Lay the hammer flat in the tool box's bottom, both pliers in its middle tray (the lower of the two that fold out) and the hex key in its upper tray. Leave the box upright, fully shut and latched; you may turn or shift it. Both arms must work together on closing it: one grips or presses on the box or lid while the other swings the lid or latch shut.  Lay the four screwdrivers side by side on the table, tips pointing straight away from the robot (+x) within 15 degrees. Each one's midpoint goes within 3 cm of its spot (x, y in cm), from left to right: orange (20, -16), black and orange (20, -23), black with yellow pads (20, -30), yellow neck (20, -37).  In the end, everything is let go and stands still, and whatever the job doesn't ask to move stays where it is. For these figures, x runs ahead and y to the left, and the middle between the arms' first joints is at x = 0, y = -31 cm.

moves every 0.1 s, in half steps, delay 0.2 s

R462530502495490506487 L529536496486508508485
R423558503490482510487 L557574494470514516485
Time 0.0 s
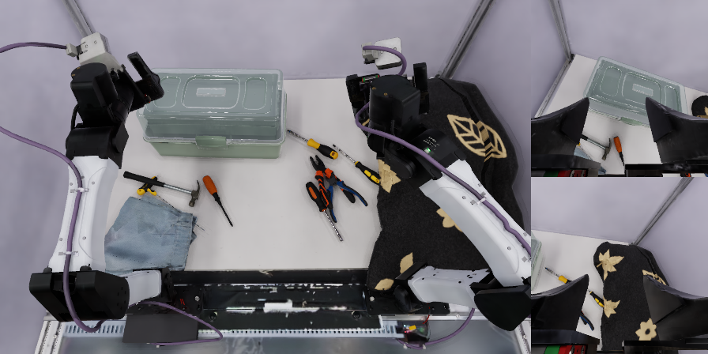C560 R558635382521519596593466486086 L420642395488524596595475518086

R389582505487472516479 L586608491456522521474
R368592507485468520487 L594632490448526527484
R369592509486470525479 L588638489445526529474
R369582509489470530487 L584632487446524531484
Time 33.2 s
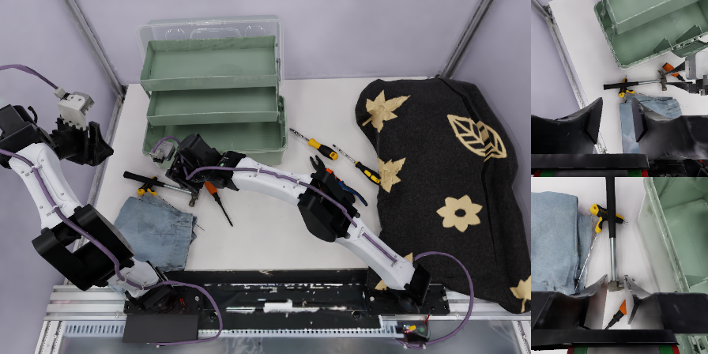C560 R429716374425560527530494595027 L390676375527561574594501465043

R504524499497502495500
R506524498497500495500
R506524498497502495500
R506524498497502495500
R504524499497502495500
R504524499497500495500
R504522499497500495500
R504522499
R504522499
R504520499
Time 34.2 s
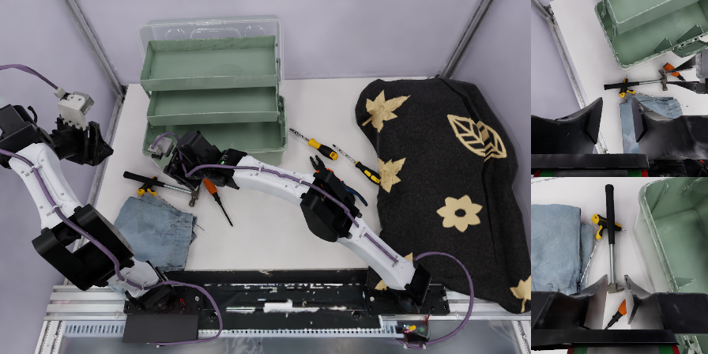C560 R428713374424558528530494595027 L390676375527561574594501465043

R503518500
R503514500
R503508500
hold
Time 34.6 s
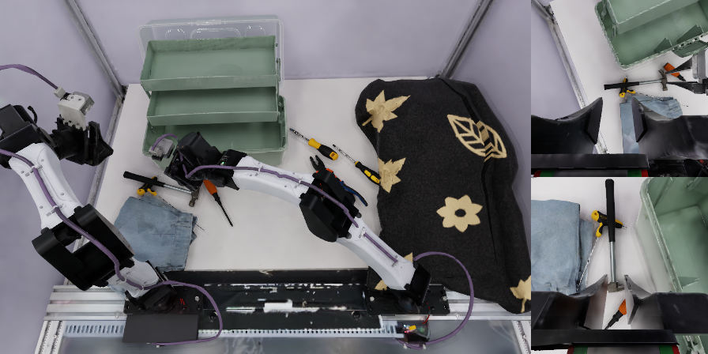C560 R428715374425560528530494595027 L390676375527561574594501465043

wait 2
R490522500506498498500
R482550498512494496500
R474572501515492494500
R468582500518492495500
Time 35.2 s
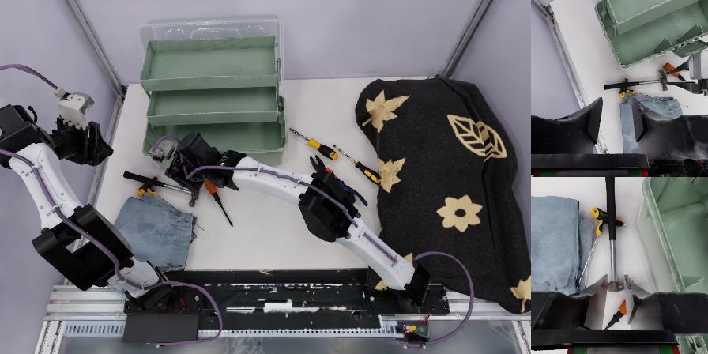C560 R428717374425561527530494595027 L390676375527561574594501465043

R467568501517494496500
R463538509517496503500
R459510519516498508500
R465512520513500508500
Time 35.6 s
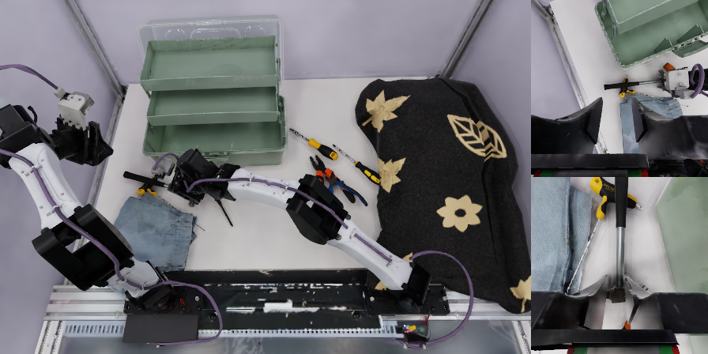C560 R427734372428565525525491596027 L390676375527561574594501465043

R473512514511500505500
R486512508508502501500
R495512503506502498500
R498512501
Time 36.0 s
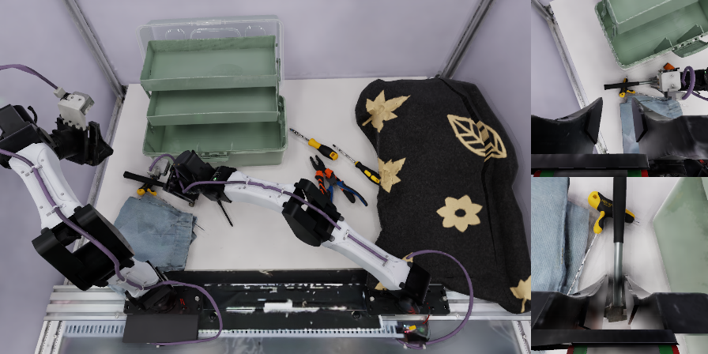C560 R422734374425561527525488596027 L390676375527561574594501465043

R498514501
R498514501
R498512501
R500514500
